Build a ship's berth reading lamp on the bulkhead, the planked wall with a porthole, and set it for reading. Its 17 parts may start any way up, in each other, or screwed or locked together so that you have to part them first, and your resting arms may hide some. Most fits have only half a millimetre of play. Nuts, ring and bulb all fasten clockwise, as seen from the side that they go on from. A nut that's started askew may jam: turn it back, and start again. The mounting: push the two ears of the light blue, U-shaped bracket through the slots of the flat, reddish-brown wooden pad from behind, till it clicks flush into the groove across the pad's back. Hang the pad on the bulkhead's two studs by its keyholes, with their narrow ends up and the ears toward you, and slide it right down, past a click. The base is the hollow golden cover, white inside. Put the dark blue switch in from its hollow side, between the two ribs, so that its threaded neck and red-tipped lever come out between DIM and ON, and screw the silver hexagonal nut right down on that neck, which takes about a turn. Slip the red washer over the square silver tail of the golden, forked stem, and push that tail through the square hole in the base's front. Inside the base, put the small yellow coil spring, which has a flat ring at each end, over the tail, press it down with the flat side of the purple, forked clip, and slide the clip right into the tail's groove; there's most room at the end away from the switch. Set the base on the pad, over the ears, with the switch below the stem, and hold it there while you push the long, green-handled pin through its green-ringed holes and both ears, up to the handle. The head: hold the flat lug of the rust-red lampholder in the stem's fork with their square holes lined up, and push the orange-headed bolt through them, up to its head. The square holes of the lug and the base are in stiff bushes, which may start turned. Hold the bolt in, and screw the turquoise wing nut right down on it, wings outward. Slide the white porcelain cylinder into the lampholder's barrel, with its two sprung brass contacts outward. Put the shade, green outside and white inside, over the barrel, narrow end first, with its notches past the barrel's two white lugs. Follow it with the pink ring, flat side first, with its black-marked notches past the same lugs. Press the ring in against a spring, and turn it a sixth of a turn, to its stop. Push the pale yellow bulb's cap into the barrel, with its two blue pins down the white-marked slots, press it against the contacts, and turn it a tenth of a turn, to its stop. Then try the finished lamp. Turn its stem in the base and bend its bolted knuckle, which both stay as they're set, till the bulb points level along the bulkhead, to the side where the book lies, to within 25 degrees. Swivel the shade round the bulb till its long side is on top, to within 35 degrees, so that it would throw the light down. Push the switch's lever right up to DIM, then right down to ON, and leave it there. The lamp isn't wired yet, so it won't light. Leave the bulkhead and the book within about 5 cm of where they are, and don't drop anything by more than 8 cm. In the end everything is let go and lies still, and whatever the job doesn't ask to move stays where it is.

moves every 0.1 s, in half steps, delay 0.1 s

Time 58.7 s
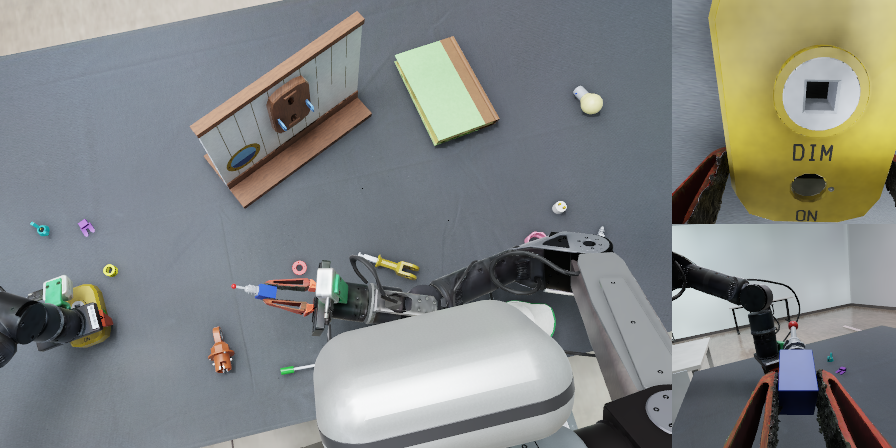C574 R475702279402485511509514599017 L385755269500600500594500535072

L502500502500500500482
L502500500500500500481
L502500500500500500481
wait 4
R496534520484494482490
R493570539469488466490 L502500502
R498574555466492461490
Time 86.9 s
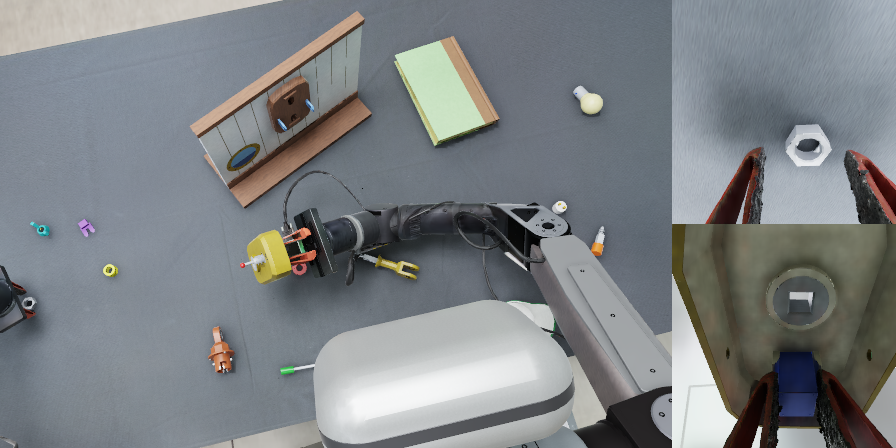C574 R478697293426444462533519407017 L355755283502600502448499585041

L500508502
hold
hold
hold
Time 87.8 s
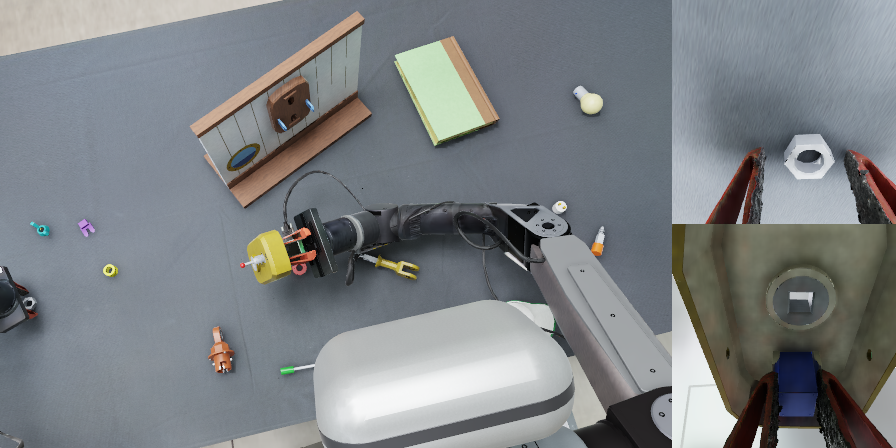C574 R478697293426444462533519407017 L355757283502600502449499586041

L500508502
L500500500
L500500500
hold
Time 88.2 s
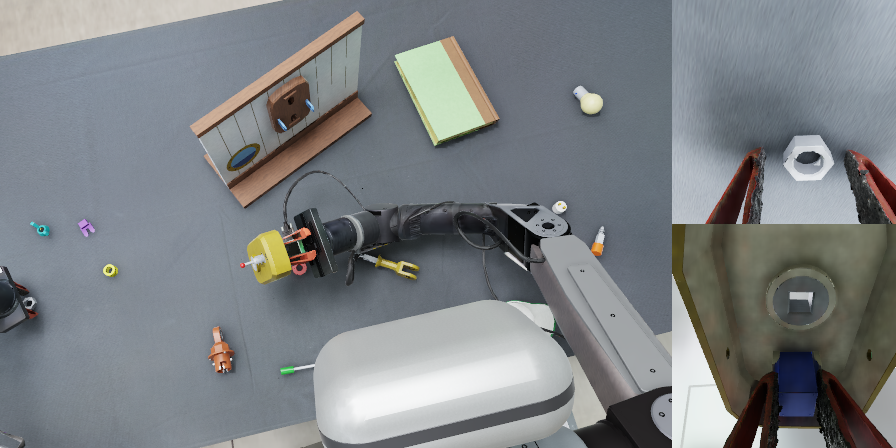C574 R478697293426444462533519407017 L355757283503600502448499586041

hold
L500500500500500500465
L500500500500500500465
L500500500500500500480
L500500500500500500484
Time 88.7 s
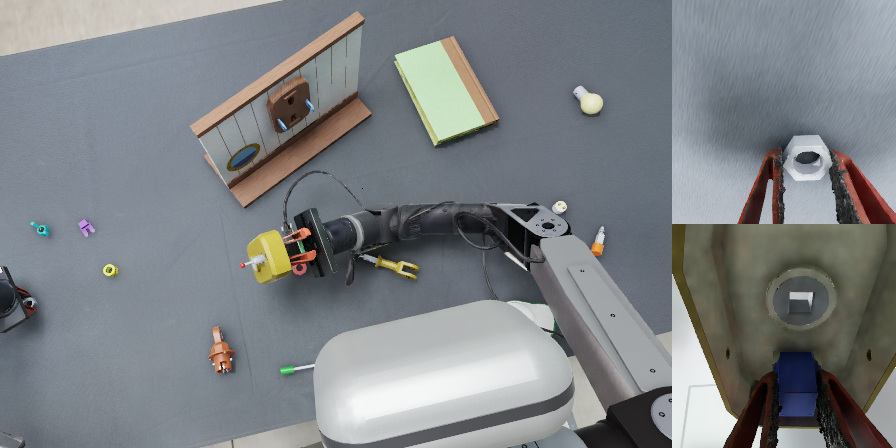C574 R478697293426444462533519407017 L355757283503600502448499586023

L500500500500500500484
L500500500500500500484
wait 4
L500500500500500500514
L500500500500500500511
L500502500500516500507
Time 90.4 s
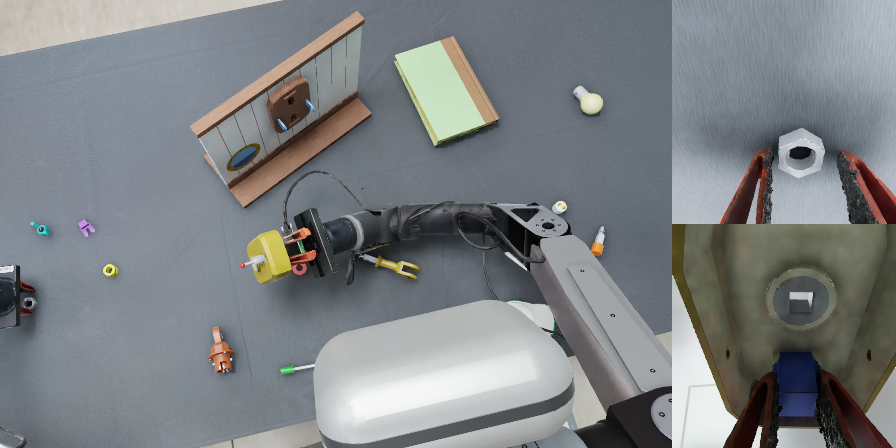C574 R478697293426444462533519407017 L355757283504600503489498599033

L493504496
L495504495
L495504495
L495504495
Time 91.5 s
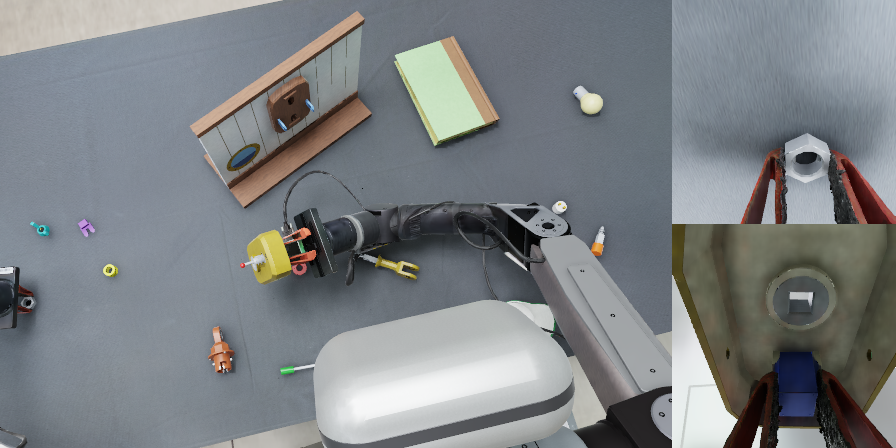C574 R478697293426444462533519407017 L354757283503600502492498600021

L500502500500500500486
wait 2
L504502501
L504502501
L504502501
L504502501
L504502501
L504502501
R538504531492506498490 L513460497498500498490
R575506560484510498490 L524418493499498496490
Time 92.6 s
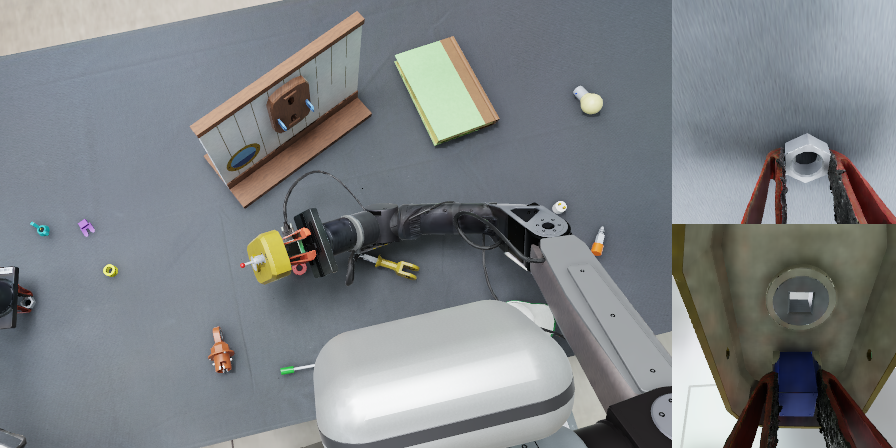C574 R479696293426443464533517407017 L355757282502600501492499600021

R597510579482514496490 L559414495499492485490
R601518587483516494490 L576428501500488482490
R601514580482514496490 L596446503497490479490
R597512578482514496490 L605450507497492479490
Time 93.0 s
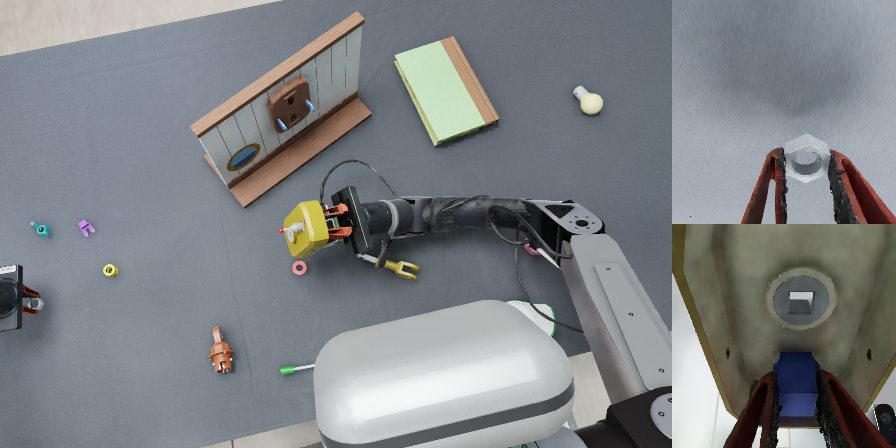C574 R497698309423440478524505403017 L369745280513599499484503599021

R596510575482514496490 L605448516497492479490
R598510576482514496490 L605448516497492477490
R598508576484514496490 L603450517497492477490
R599508578484514496490 L606450520497492479490
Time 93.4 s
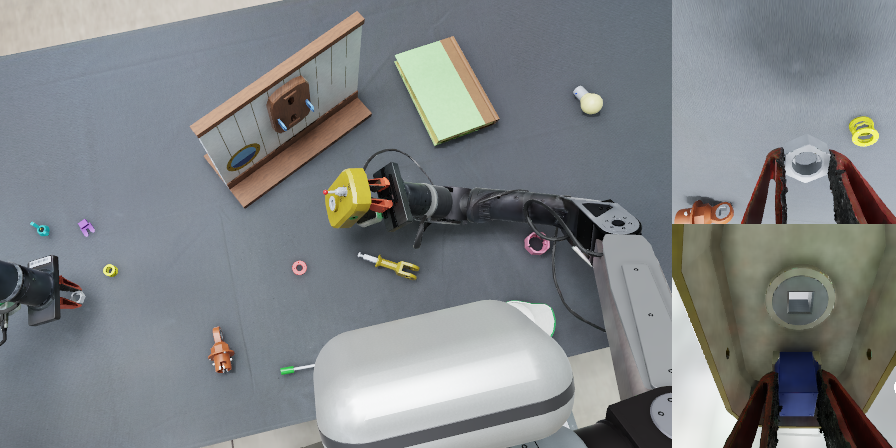C574 R511699320422439490518493402017 L389739283527596497479508597021

R564508552491510496490 L605450524497492479490
R528506521498506498490 L605450526497494477490
R507500504 L606450528497494477490
L608450531497494479490
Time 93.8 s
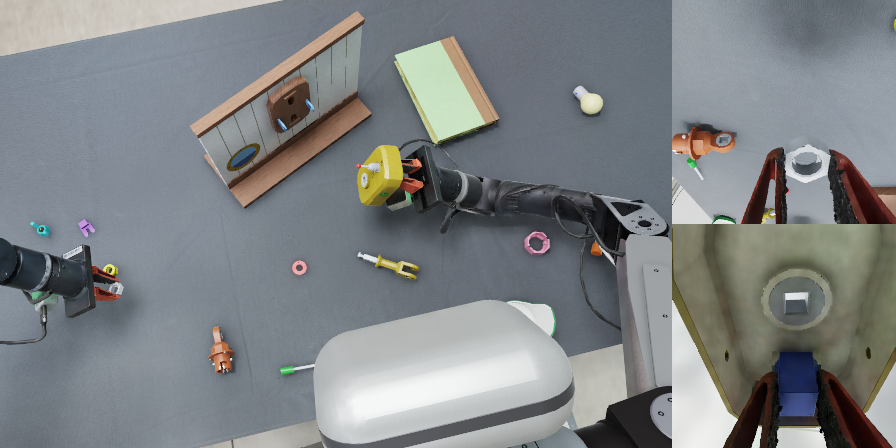C574 R522700329420440497512488401017 L411730287543590497473517595021

L608448531497494479490
L607448533497494477490
L605450532495494476490
L605450532495494478490
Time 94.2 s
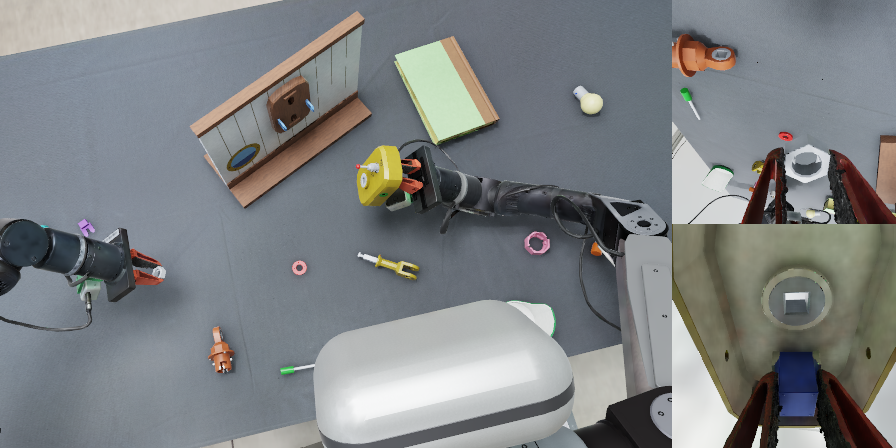C574 R522700329420440498512488401017 L431723293557582497469525592021

L607450535497494479490
L607450537497494479490
L604450538495494478490
L604450538495494478490
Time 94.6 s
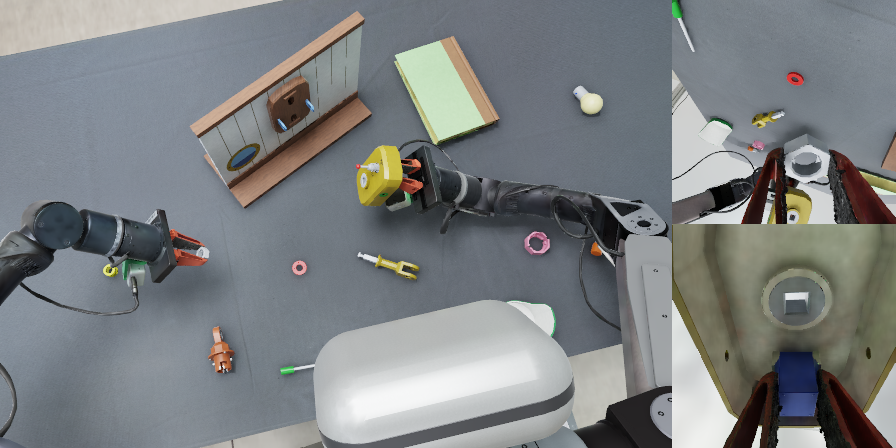C574 R522700329420440498512488402017 L451716300569573499466533588021

L604450540497494479490
L601450542497494479490
L601450542495494478490
L603450544495494478490
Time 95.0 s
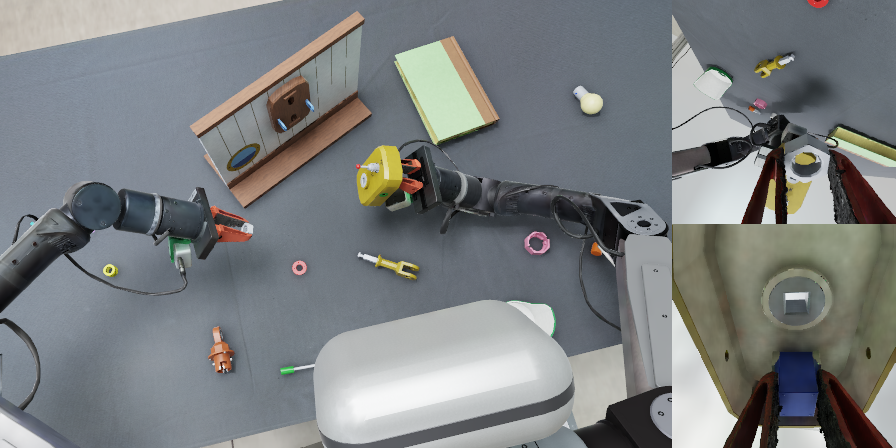C574 R522700329420440498512488402017 L470708308579561502466541584021

L602450546497496479490
L600450547496494481490
L597452551494494480490
L597450551495494478490
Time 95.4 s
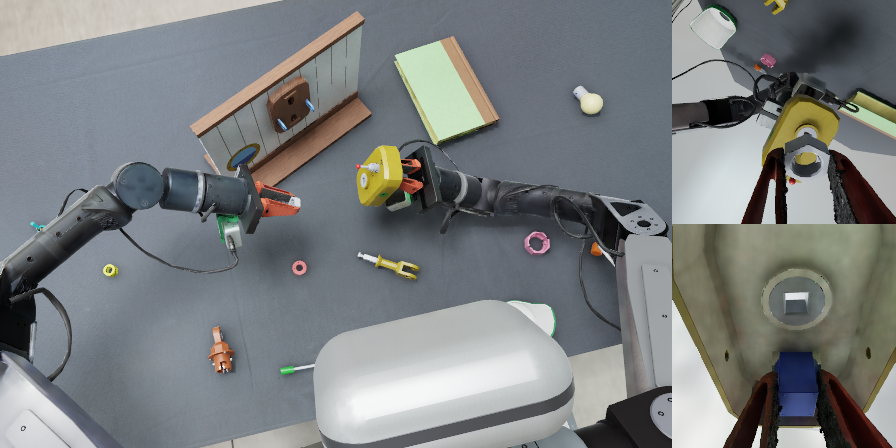C574 R522700329420440498512488402017 L487702317586551505467548581021

L594452556496494481490
L591454560496496481490
L559466536498498489490
L528480511
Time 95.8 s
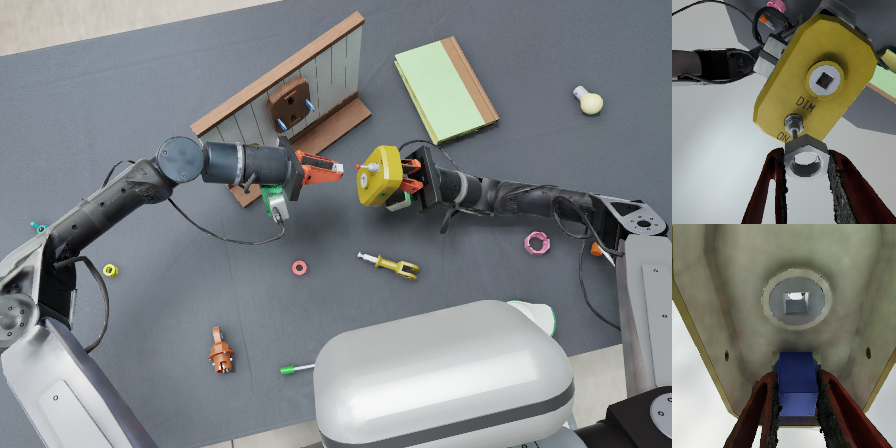C574 R522700329420440498512488402017 L505695329592538509470555578021

L502484500
L496486501
L496486499
L498486500
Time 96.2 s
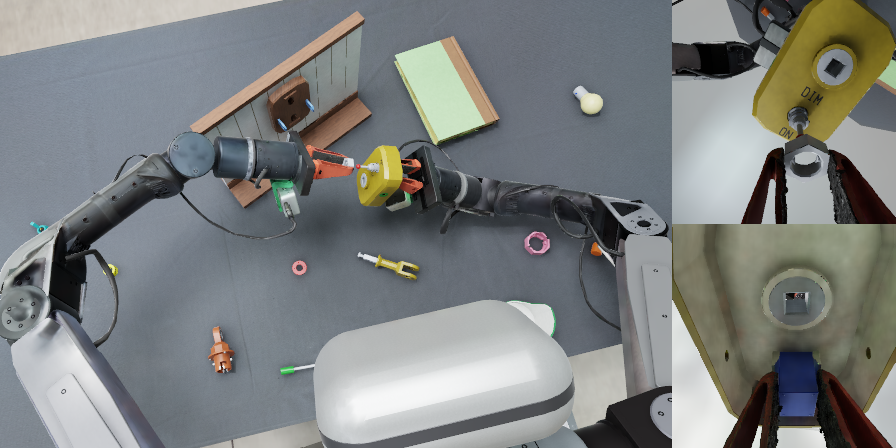C574 R522700329420440498512488402017 L506694329592538509470555578021

L496490501
L498494500
hold
hold
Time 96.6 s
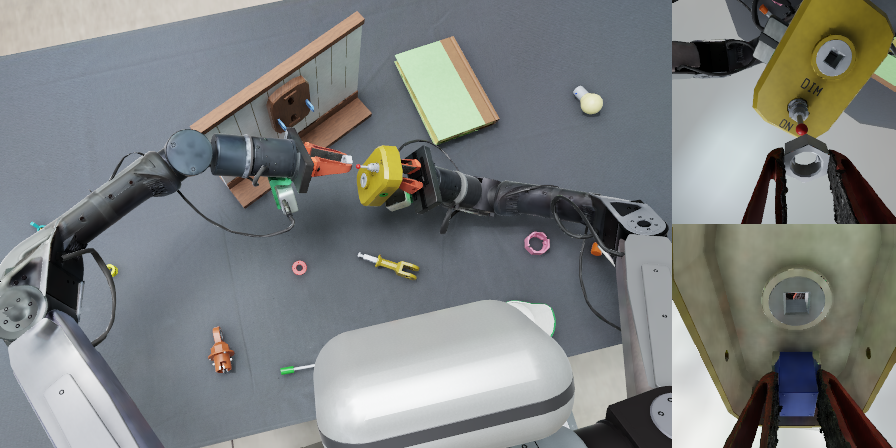C574 R522700329420440498512488402017 L505693329592539509469555578021

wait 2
L511508498498502498490
L517516496497502495490
L520520494497500495490
L520518494
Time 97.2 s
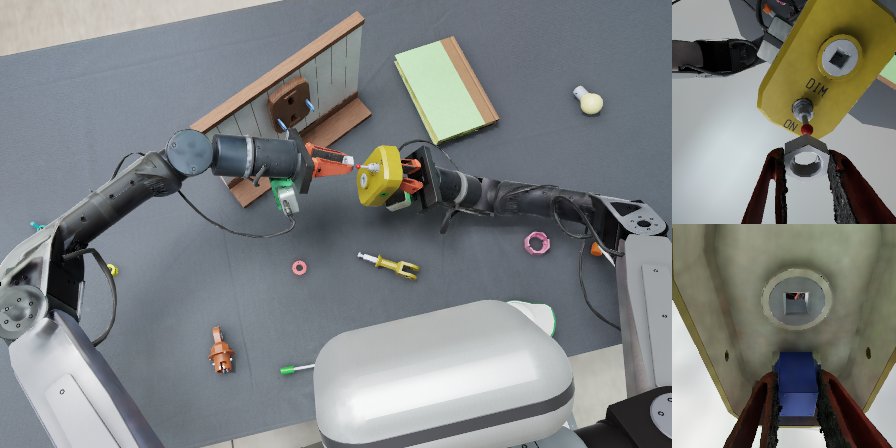C574 R522700329420440498512488402017 L507694329592537508471556578021

L517514498
L518510500
L521512499
L521512499
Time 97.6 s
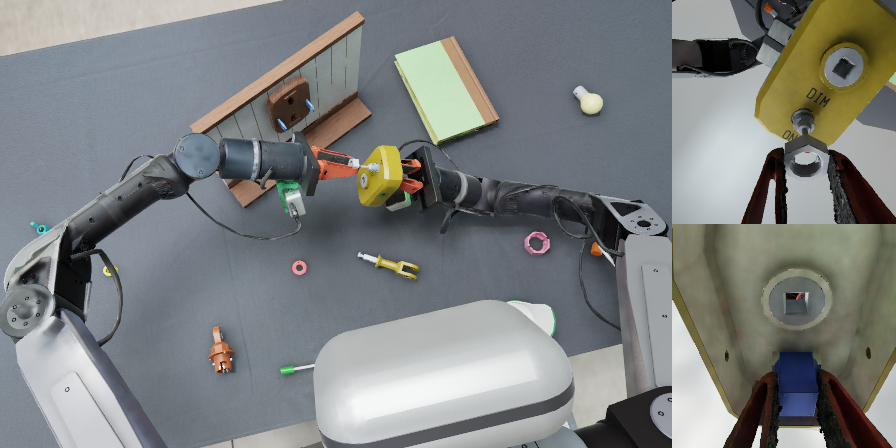C574 R522700329420440498512488402017 L509695329593537508471556578021

L521512499498502498490
L515510499
L511508496
L506506499
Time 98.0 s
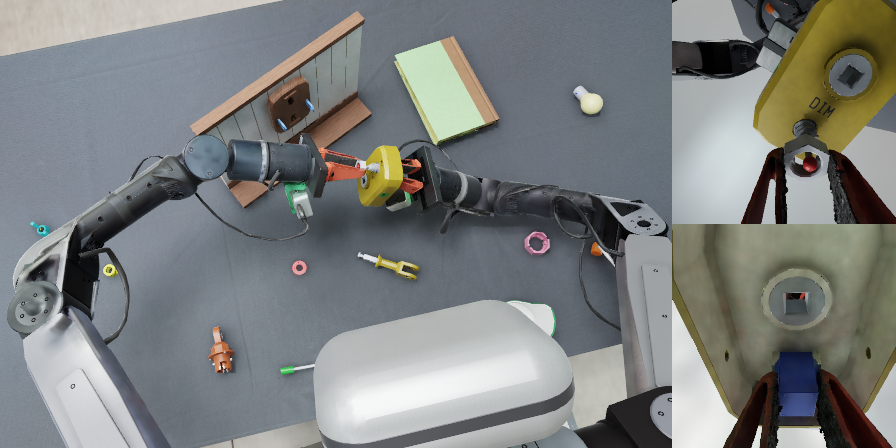C574 R522700329420440497512488402017 L511696328593536507472556578021

L504506499
L504506499
L504506499
L504504501
hold
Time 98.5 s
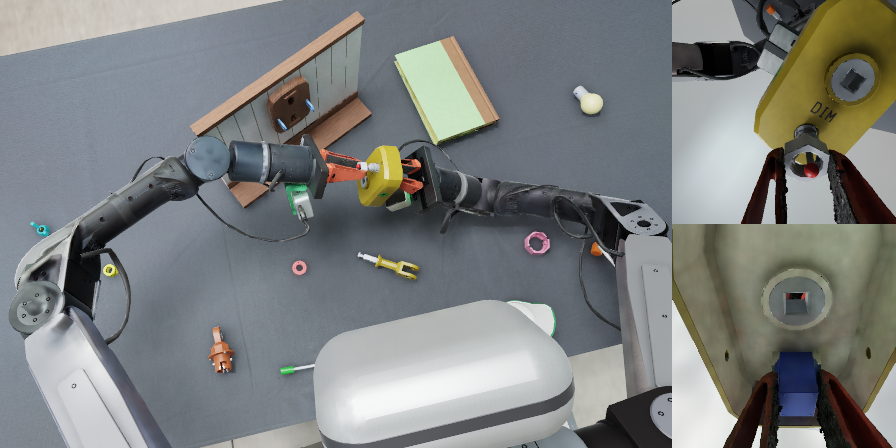C574 R522700329420440497512488402017 L511697328593536507472557578021

hold
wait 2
L502500502498496500490
L503500503498494498490
L506500501
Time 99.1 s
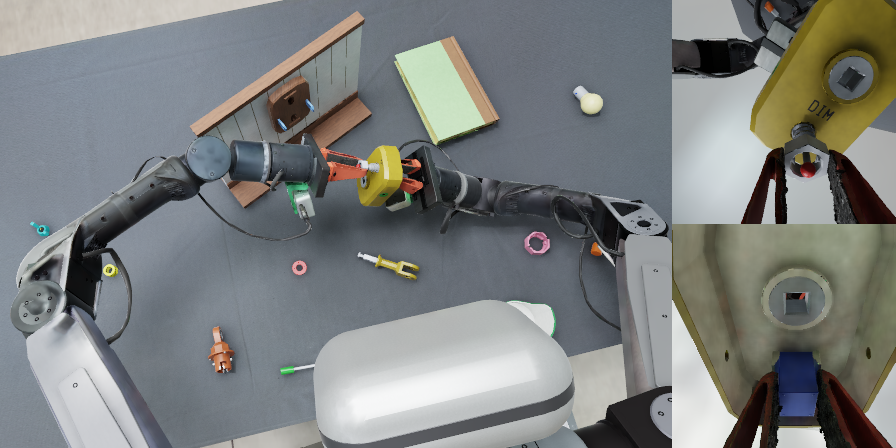C574 R522700329420440497512488402017 L512697329593535509471557577021

L506502499
L506502499
L508502500
L506502501
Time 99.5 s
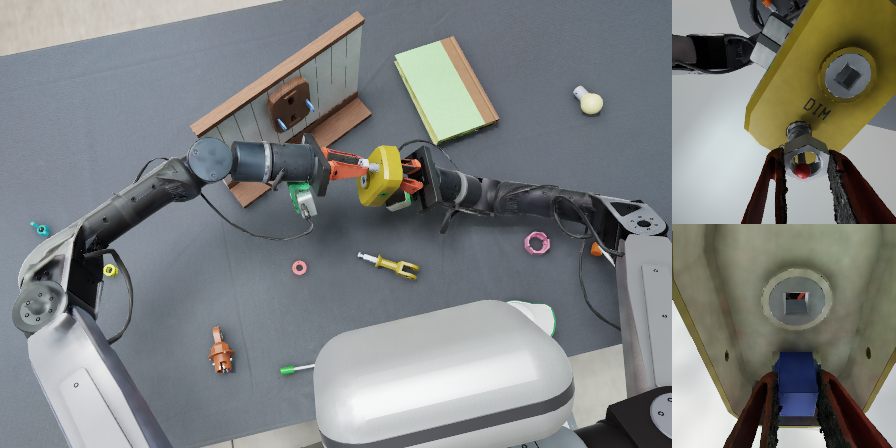C574 R522700329420440497512488402017 L512697330593535510471557576021

hold
hold
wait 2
L504500499
L506502501
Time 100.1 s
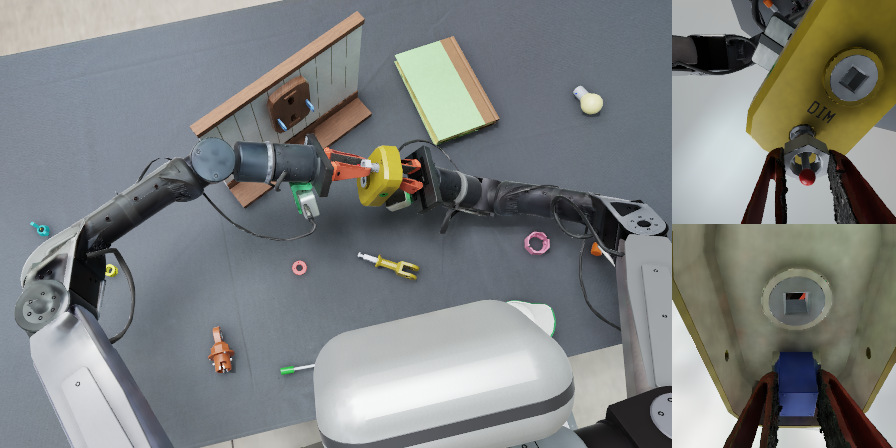C574 R522700329420440497512488402017 L513697330593535510471558576021

L508504500
L508504500
L508504500
L508504502
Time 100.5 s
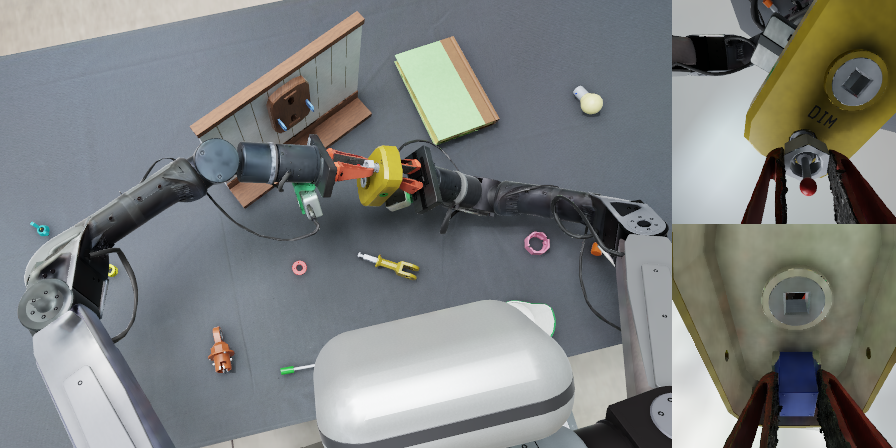C574 R522700329420440497512488402017 L515698329593535509471558576021

L508502500502500502490
L511502498
L508502500
L506500499
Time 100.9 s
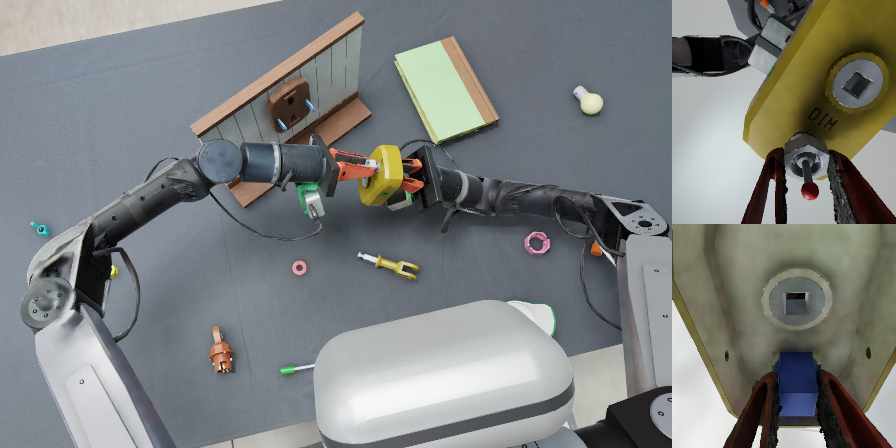C574 R522700329420441498512488401017 L515698330593536510470557576021

R498498498 L507500497
L506500499
R498498498 L500500500
hold
R496498499
hold
L502500500536514504490
L502500500570526506490
L504500501580530508490
L504502499580532508490
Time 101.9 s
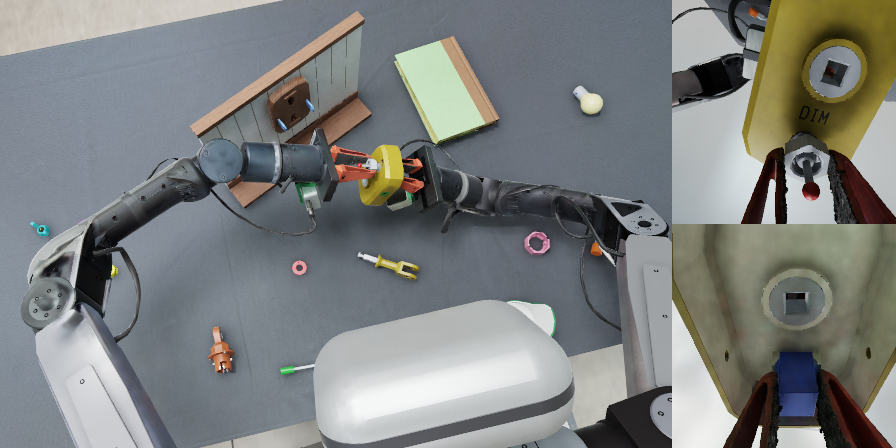C574 R522700329420440498512488401017 L515698329593535510482519597021

L504502499580532508490
L504500501580530508490
L504500499580530508490
L506500501582532508490
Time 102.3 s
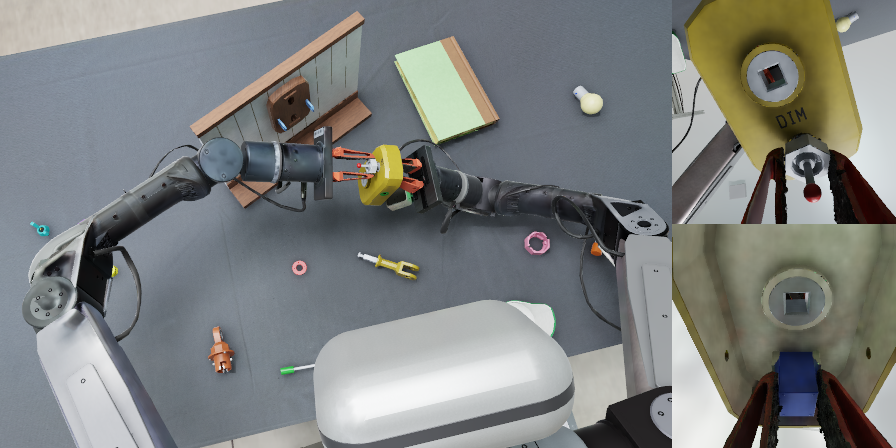C574 R522700329420440498512487401017 L515698329593535510506458591021

L506500501582532508490
L505500503582530508490
L506500501582530508490
L506498501582530508490
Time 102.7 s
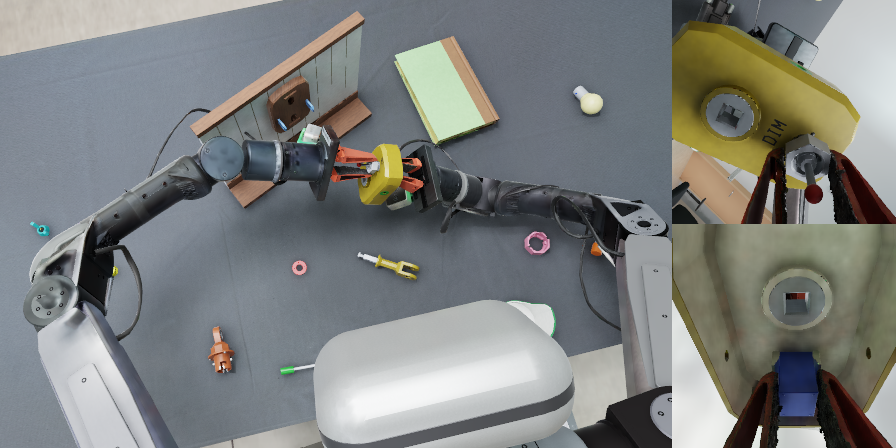C574 R522700330420440499511487402017 L516699329593536509526419553021

L505498503583530506490
L505498505583530506490
L505498503582530508490
L507498504580530508490
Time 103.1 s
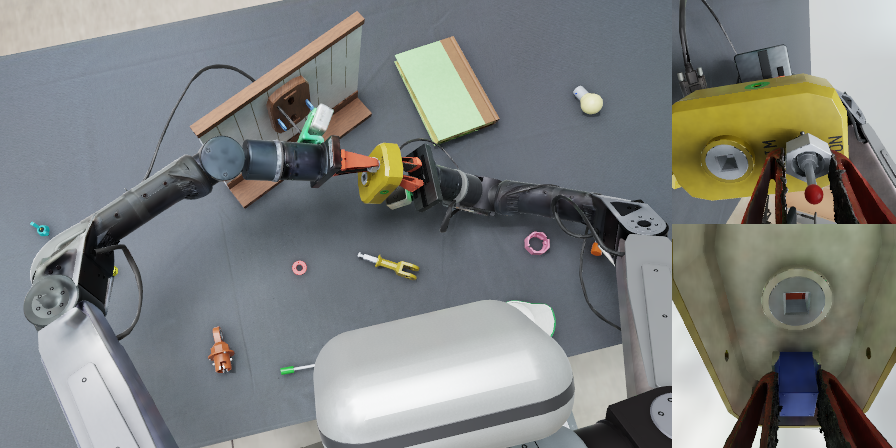C574 R522700330420440499511487402017 L516699329593536509537408488021

L505498505583530506490
L505496503583530506490
L506496501582530508490
L505496505583530506490
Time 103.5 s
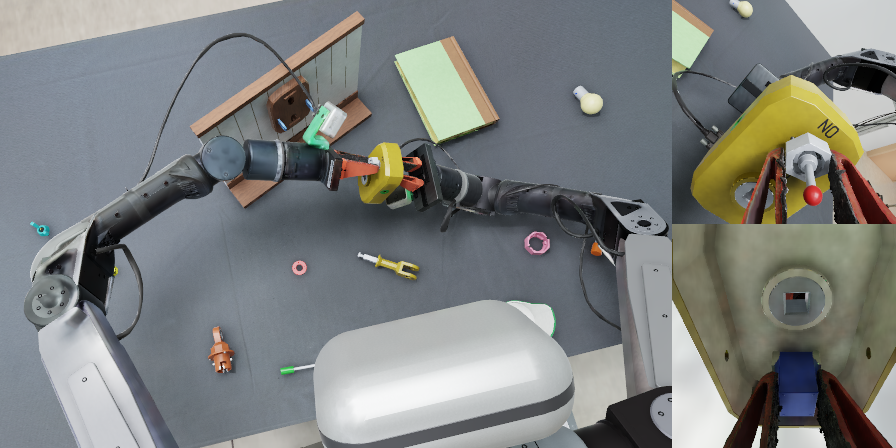C574 R522700330420440499511487401017 L516699329593536509532436430021

L503496505583530506490
L503498503581530506490
L505498503581530506490
L505496503581528506490
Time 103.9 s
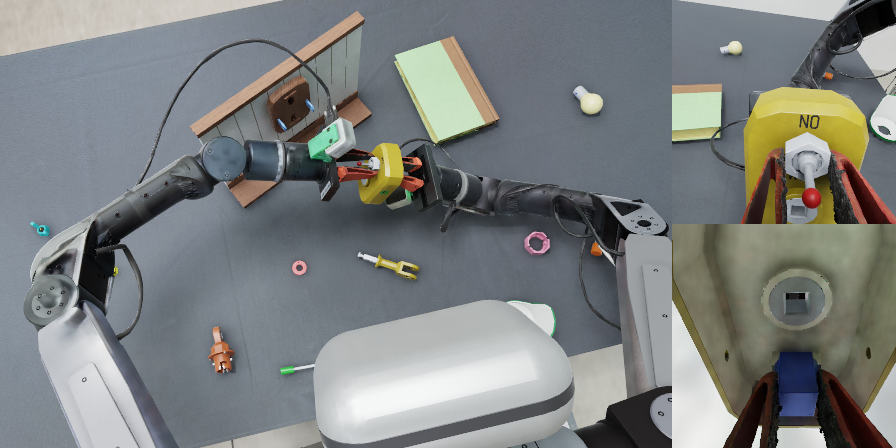C574 R522700330420440498512487401017 L516699330593536509512494401021

L503496503581528506490
L503496503583530506490
L503496503583530506490
L504498501581530506490
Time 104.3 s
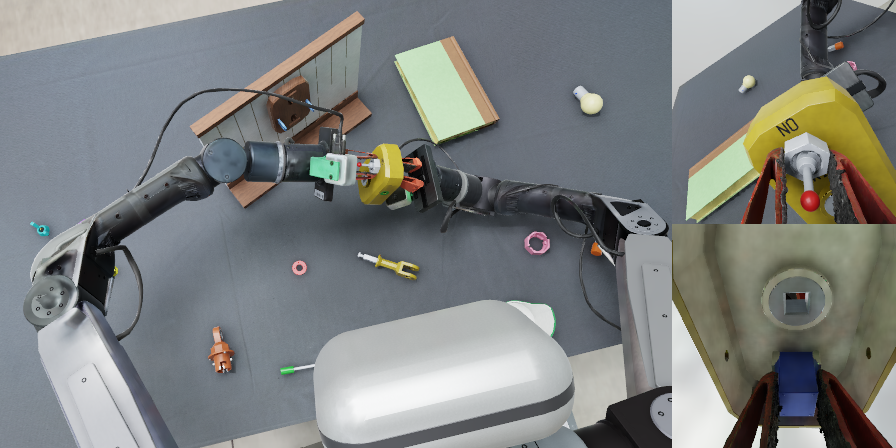C574 R522699329420440498512488401017 L516699330593536510485559421021

L504498501581530506490
L504498501580530508490
L504498501580530508490
L504498499583530506490
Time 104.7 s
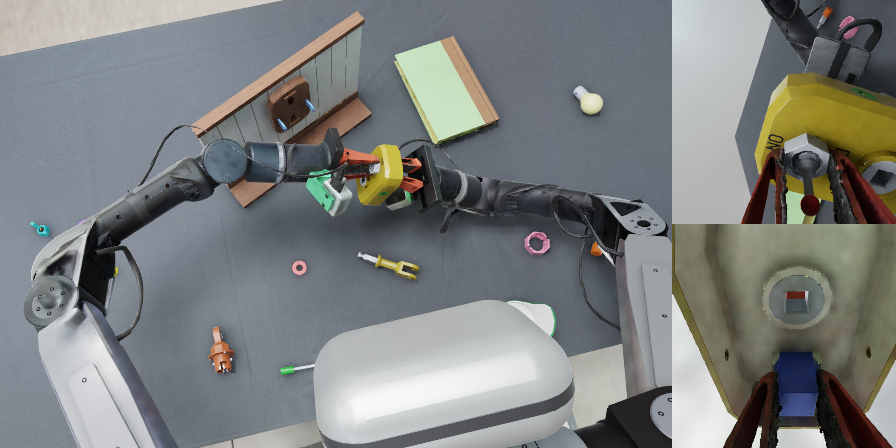C574 R522700329420440498512488402017 L516699330593536510469589467021

L504498499545516502490
L504500499508504500490
hold
L504500499
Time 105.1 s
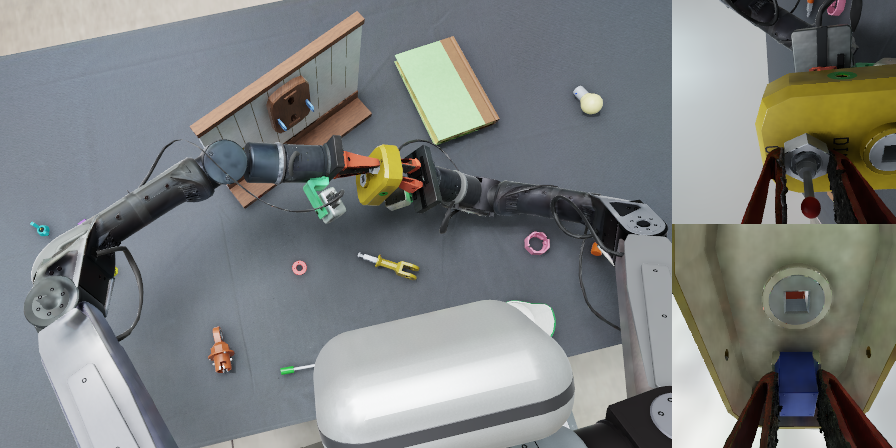C574 R522700329420440498512487402017 L516699330593536511464593497021

L500500500
hold
hold
hold
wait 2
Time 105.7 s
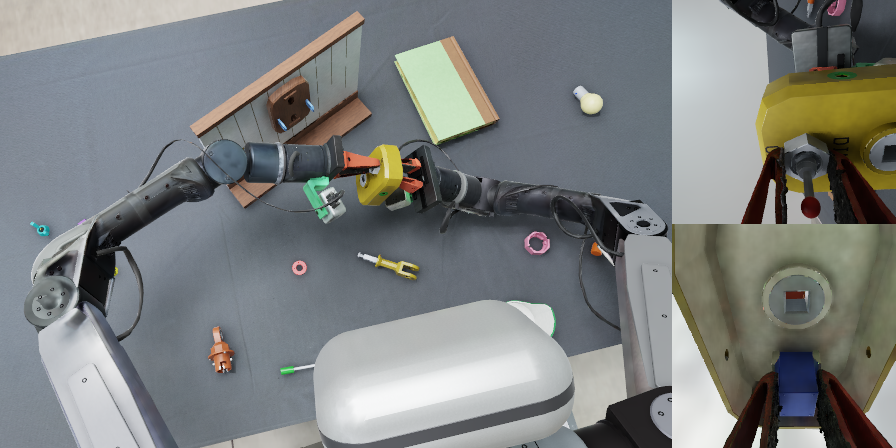C574 R522700329420440498512487402017 L516699330593536510464593497021

hold
hold
L500500500500500500514
L500500500500500500513
L500500500500500500509
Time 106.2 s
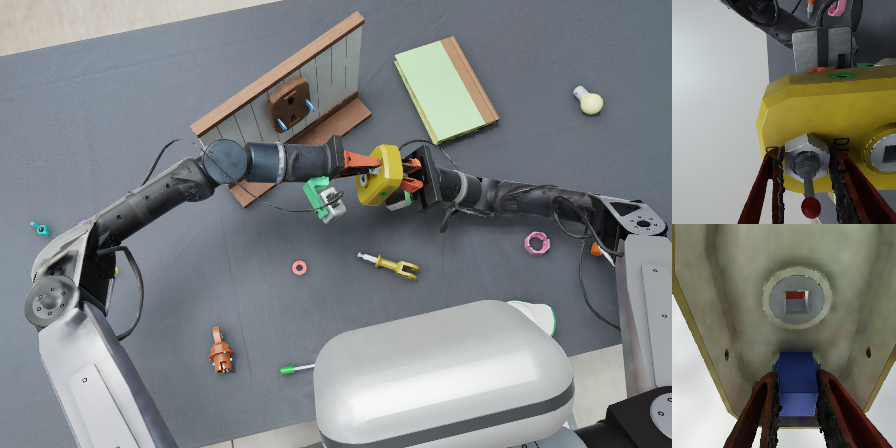C574 R522700329420440498512487402017 L516699330593536510464593497027

hold
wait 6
L500500500464484498500
L500500500426470493500
L498498500418468492500
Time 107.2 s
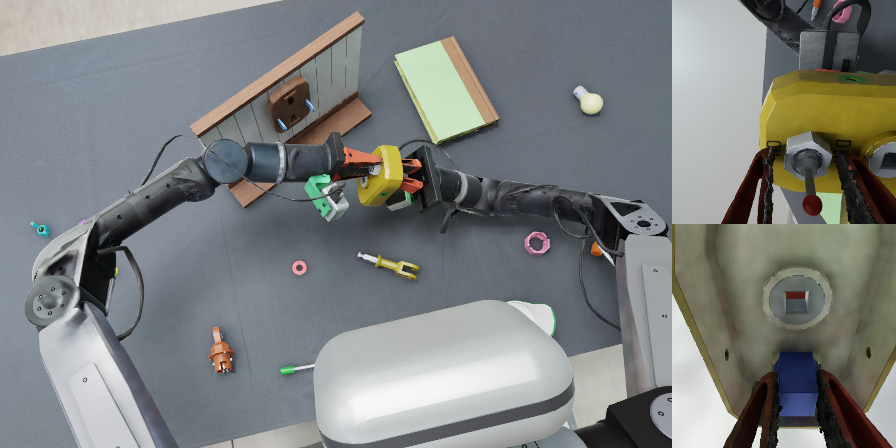C574 R522700329420440498512488401017 L516700331593536511469589467032

L498498500416468491500
L498498500416468491500
L500496500418468492500
L500496500415468493500
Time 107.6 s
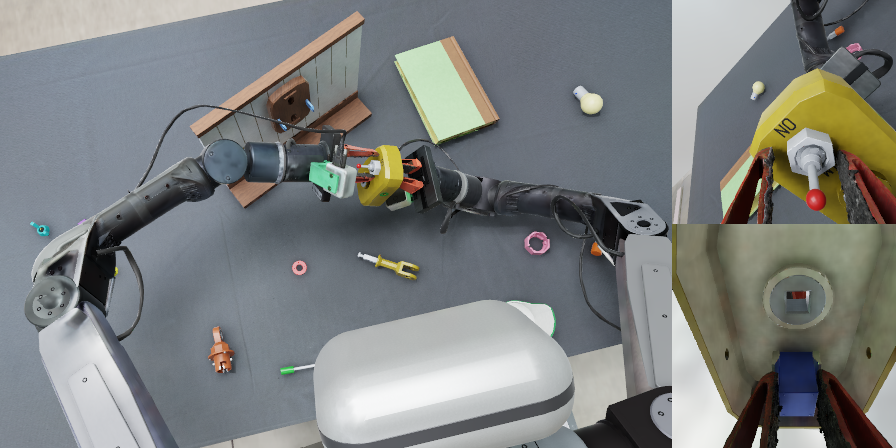C574 R522700329420440497512488401017 L516700331593536511487558420032

L500494500415468493500
L502494500418468492500
L504496501418468492500
L503496503416468491500
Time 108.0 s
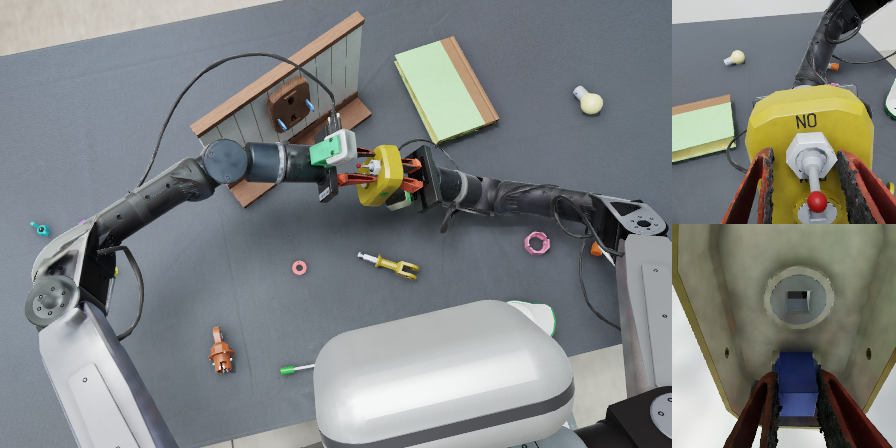C574 R522700329420440498512488401017 L516701329593536510515488402032

L504494501418468492500
L504494501454482496500
L504494501492498498500
L503494503
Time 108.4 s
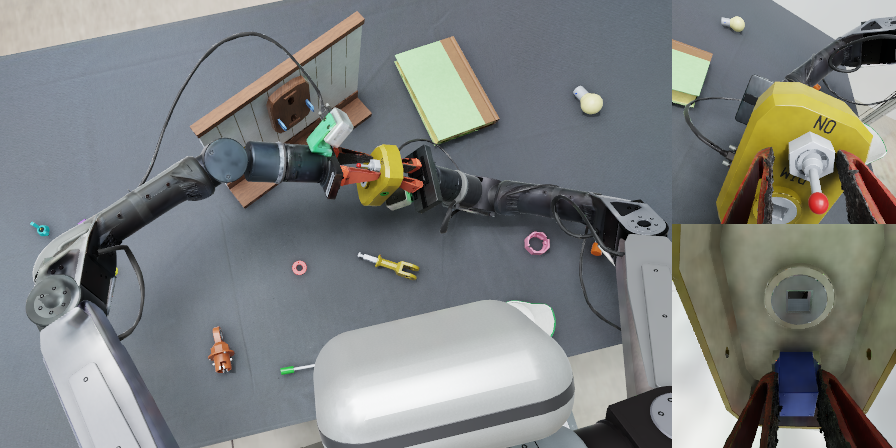C574 R522700329420440498512488401017 L516700329593536509527453416032

L503494503
L503496503
L504496501
L504496501
L504496501
L502496500
hold
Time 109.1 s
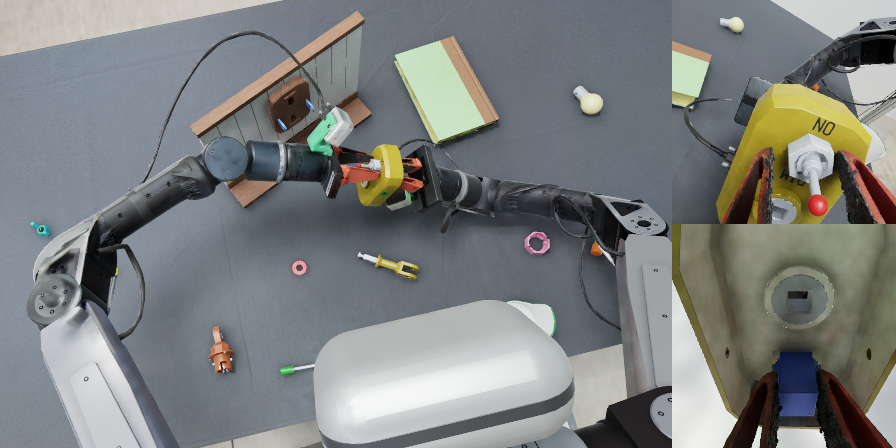C574 R522700329420440498512488401017 L516700329593536509526453415032

hold
L502500500500500500474
L502500500500500500474
L500502500500500500485
